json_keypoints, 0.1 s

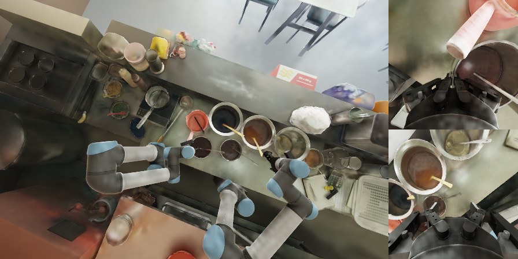R 332 -333 322, 1 -1 -100, -68 -74 0, 85. L 224 151 71, 3 -3 -100, 64 -77 5, 5. Camera 252 135 1257, 12 4 -99, 35 -94 0
{"right": {"points": [330.4, -331.2, 442.4, 367.6, -294.2, 322.3, 296.7, -371.6, 322.4]}, "left": {"points": [219.8, 154.9, 191.2, 231.6, 141.2, 71.9, 215.5, 160.4, 70.8]}}

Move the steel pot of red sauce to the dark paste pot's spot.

{"right": {"points": [330.4, -331.1, 442.3, 367.6, -294.1, 322.3, 296.6, -371.6, 322.4]}, "left": {"points": [205.9, 112.9, 249.4, 216.5, 100.3, 130.1, 203.6, 115.6, 129.1]}}
